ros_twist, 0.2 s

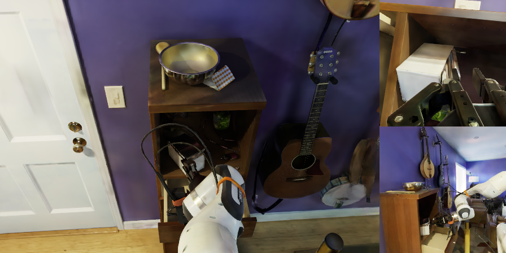R 530 -2 348, 90 37 -21, 16 17 97, 24. Camera -188 0 1212, 73 -2 -69, -1 -100 1

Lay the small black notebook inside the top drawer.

twist: {linear: {x: 0.057, y: 0.041, z: -0.024}, angular: {x: 0.06, y: -0.04, z: -0.12}}
gripper: {position: 0.024}
